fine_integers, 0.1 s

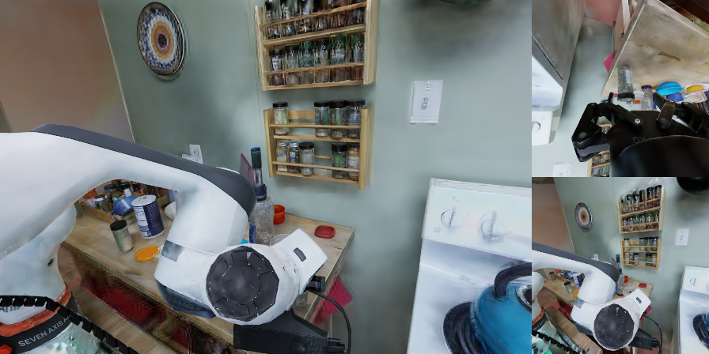R 321 -381 108, 70 27 -66, -35 94 2, 88. Camera -70 -618 519, 77 54 -35, 54 -83 -9
32079,-38065,10760,-3976,22654,2049,8780

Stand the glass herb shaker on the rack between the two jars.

32465,-38979,10816,-4016,22455,1857,8780
